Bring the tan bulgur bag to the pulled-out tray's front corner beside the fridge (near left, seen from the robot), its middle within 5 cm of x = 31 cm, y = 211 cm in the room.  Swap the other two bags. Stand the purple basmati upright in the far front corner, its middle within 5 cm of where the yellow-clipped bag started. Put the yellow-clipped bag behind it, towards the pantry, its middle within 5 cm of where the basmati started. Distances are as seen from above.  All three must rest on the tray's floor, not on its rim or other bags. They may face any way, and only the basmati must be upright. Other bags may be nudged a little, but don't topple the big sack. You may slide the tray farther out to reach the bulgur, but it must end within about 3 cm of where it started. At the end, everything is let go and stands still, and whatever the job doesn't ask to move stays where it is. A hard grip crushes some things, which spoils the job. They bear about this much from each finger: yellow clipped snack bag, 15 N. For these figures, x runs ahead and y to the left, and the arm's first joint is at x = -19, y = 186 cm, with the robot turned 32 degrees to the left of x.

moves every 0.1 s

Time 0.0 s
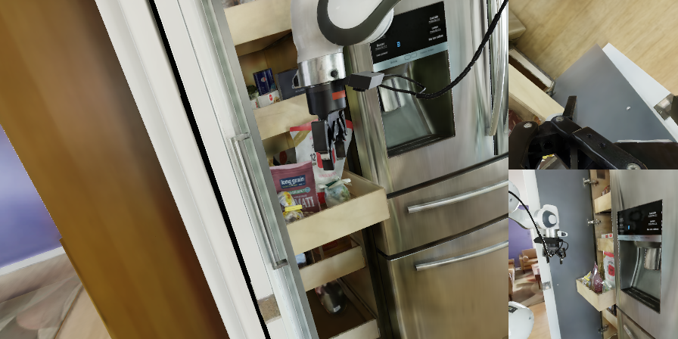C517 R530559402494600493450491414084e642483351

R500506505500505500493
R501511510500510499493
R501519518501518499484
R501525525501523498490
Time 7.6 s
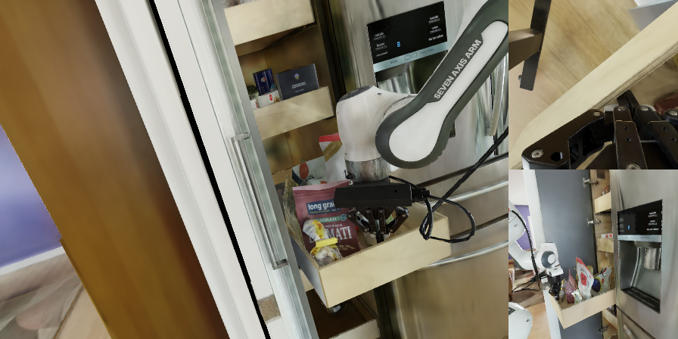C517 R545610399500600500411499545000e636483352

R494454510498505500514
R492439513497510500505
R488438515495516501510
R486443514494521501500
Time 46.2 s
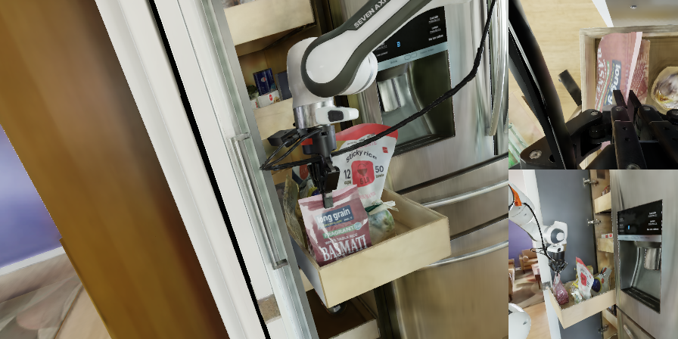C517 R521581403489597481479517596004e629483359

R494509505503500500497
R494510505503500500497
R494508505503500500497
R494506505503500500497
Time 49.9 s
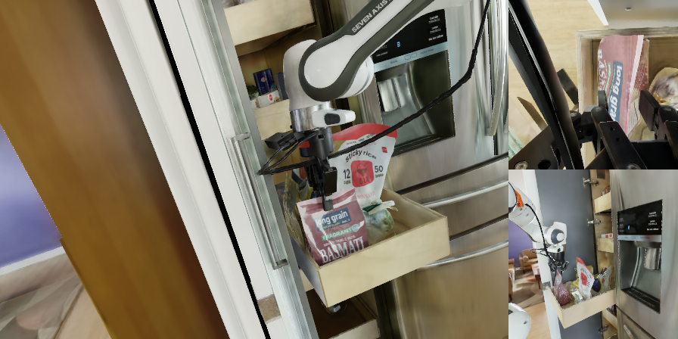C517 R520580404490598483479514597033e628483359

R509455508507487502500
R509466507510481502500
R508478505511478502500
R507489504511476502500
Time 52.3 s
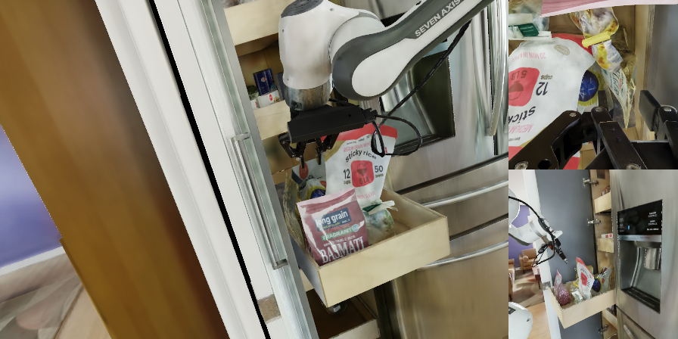C517 R519560423491589545401495491033e636483352

R465514536509482494500
R467518539507485495500
R470523542504490497500
R472524540501494499500
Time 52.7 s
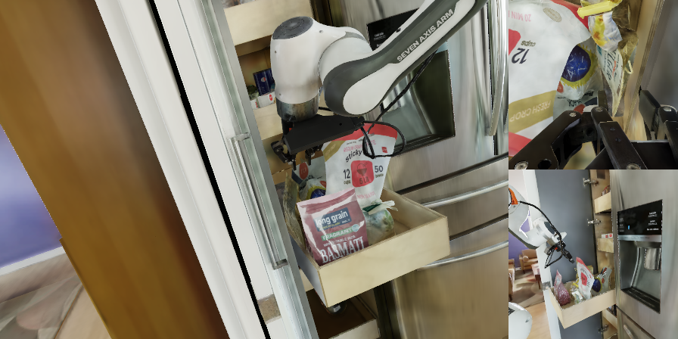C517 R514563434492586551402502481033e629483357

R474523536500496501500
R476521531499497501500
R479517524499497502500
R480514520499498502506
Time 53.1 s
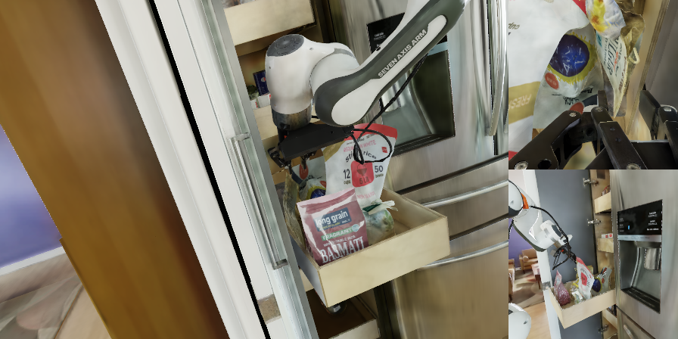C517 R511568442493586551402503481034e624484363

R482512517499498502506
R482512515499498502500
R483512513499498503500
R483512512499498503500
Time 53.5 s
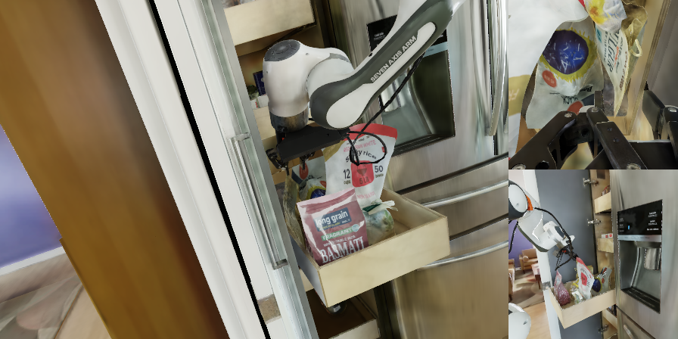C517 R510569446493586551402503482039e621485366

R484511512500498503500
R484511512500498503500
R485510510499498503500
R485510507499498503500
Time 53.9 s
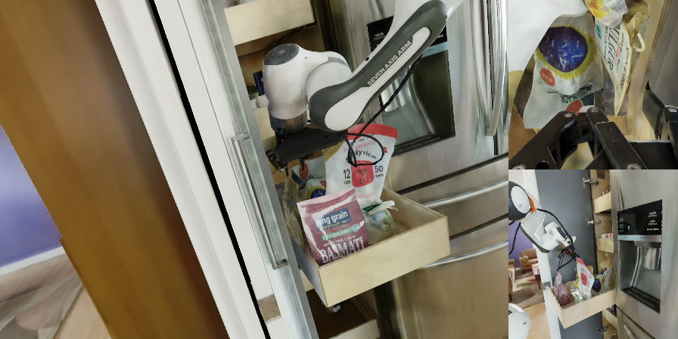C517 R510571448493586551402503482039e620485367

R486508505499498503500
R486507504499498503500
R486507503499498503500
R487507503499498502500
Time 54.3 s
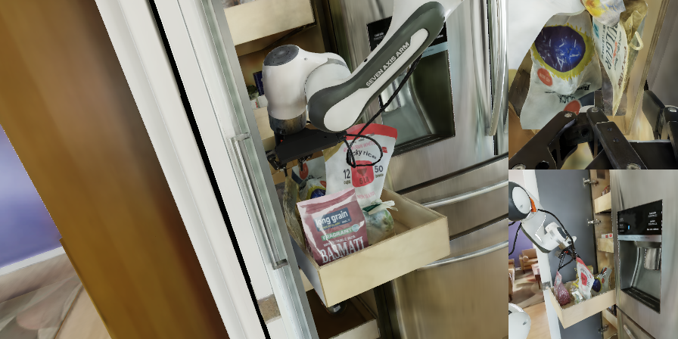C517 R508571449492586551402502481039e620485368

R489507503
R492505503
R495502502
hold
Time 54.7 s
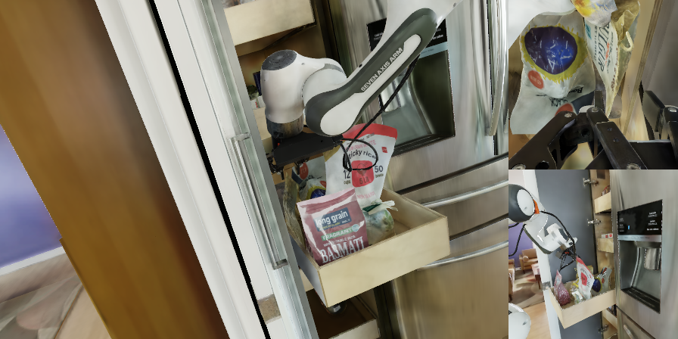C517 R506573450490586550402500481039e618486370

hold
R501498498
R502499498
R502499498
R502499498
R502499498
R502499498
R502499498
R503499499
R503499499
R503499500
R503508501
R504518503
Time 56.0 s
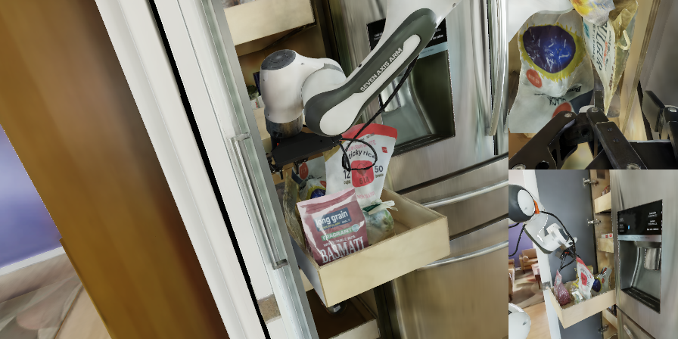C517 R506573450490586550402501480039e617486370

R504531505
R501541507
R498542506
R496540505500502503500
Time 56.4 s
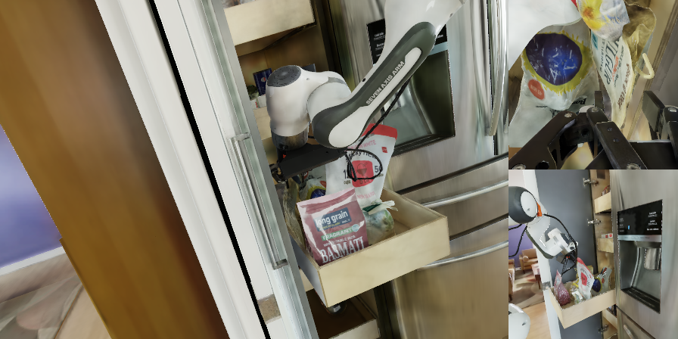C517 R508582451492586551402503479039e616487372

R495527504500502503462
R495516503500502503462
R496508502499501503464
R498507502499502502474
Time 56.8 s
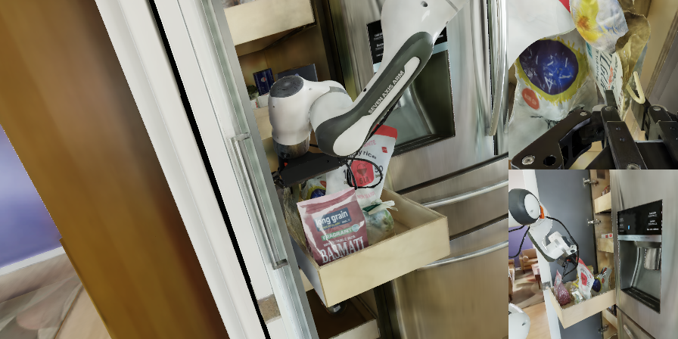C517 R507586451491585551402502479016e615488373

R499507503499502502482
R499507503499502502487
R499507502499502502487
R499507502499501501487
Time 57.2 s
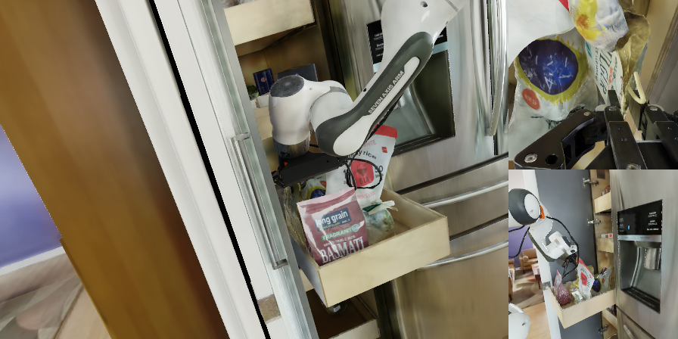C517 R507586451490585551402501480014e615488373

R499507501
R499508500
R499507499
R499507499
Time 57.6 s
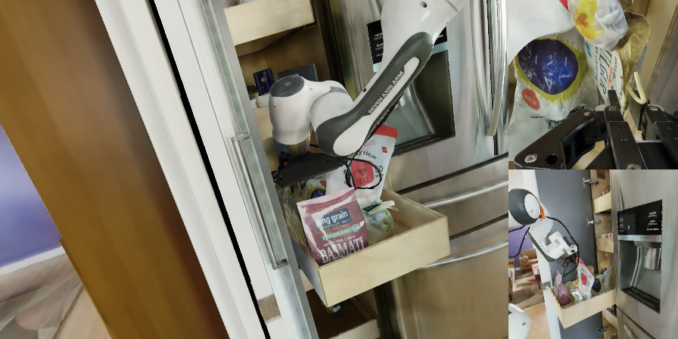C517 R507586452490585551402500480014e615488373

R499493499
R499478498
R499456497
R499433496
R500423495
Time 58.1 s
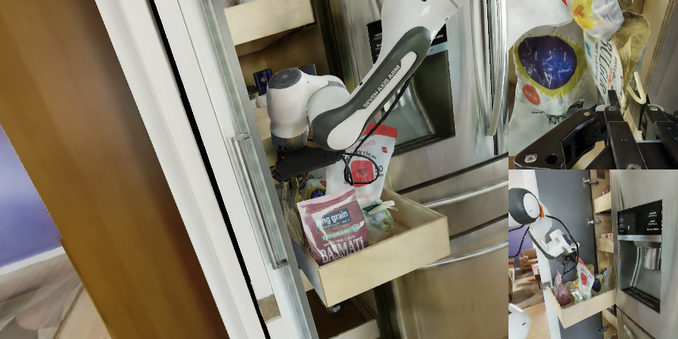C517 R506580452490586550402499482014e616487372

R501420493
R502439492
R502458491
R502473492
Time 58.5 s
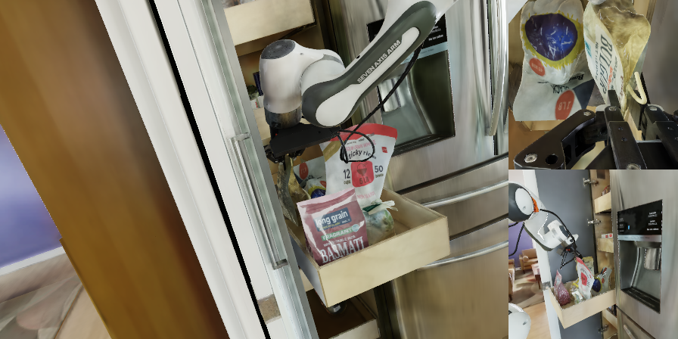C517 R506567452489585551402499482013e619486369

R501480492
R501480493
R501480493
R501481493
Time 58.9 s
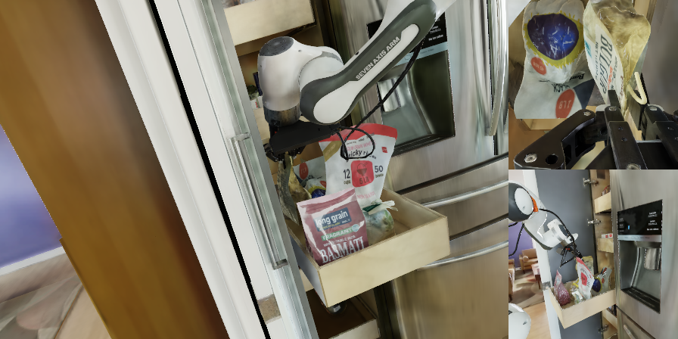C517 R506565452490586550402500481013e619486369

R501485495
R501491496
R501498499
R501502501
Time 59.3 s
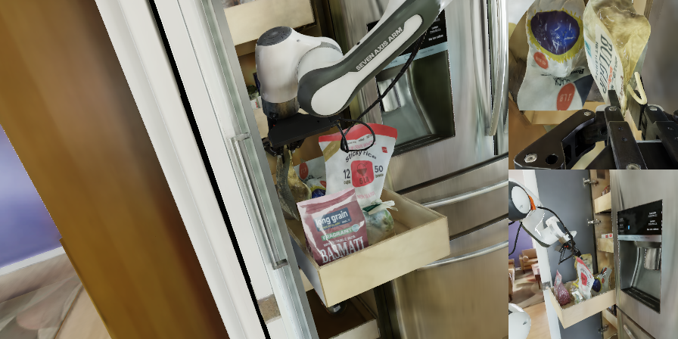C517 R506562450490586551402501480013e620485367

R500503502
R500503502
R500503502
R500503502
R500503502
R500503501
R499502501
hold
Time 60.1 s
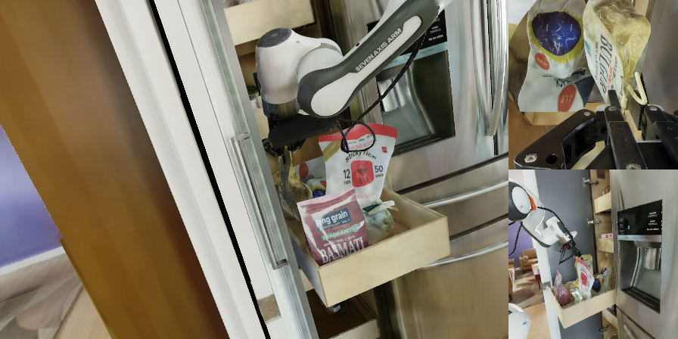C517 R507562450491586550402501480013e620485367

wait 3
R499485496
R500471493
R502450486
R505432479
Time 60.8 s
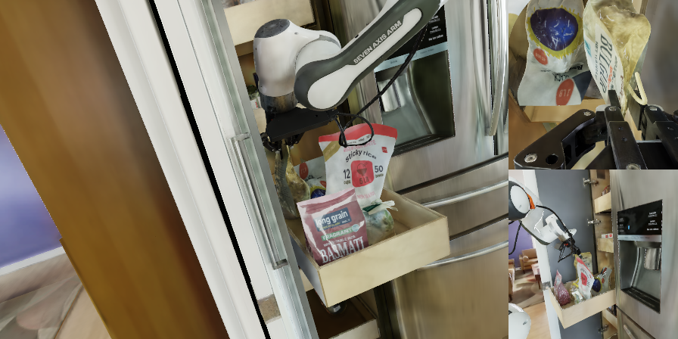C517 R506556449490586550402500480013e621485366

R510426467501497500490
R513427457501494499490
R517445452500490499490
R520462451500487499490
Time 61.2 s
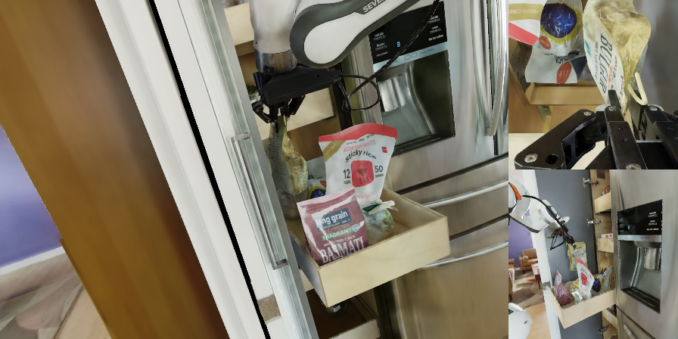C517 R508536438485585550404499473013e629483358

R522475454500486499490
R528487460500483498490
R532493465500479499490
R534496472501476500490
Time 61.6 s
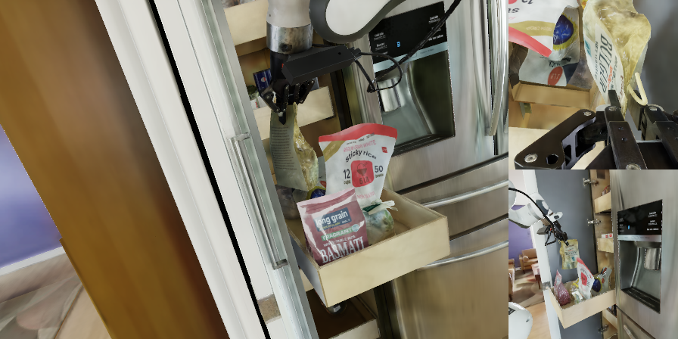C517 R513531426478586546410501456013e639483351

R533498478501474501490
R533499480501473502490
R531501480501472502490
R530501479501472503490
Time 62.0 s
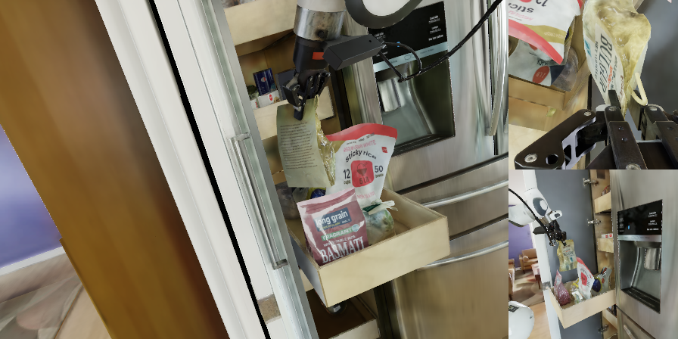C517 R521530421468587538426502433013e652484346

R528501478501472503490
R529500478500472503490
R530500479500472503490
R534500482500472504490
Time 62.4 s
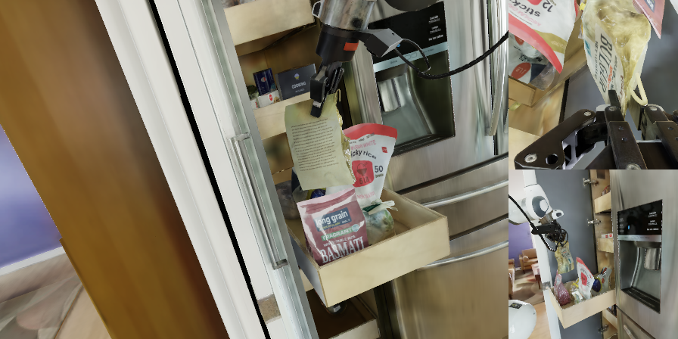C517 R530530416459587528447502415013e665487345

R537501483499472504490
R543501485499472503490
R547502486499472503490
R550502486498471502490
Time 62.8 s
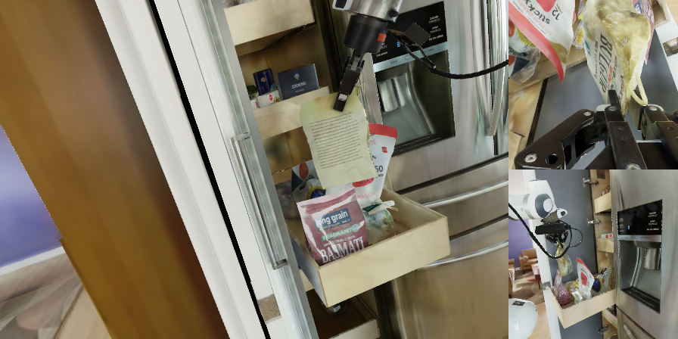C517 R542531415452586517472503404013e678493348

R551502485498471502490
R536502486498479502490
R534506485498480502490
R535511485498478502490
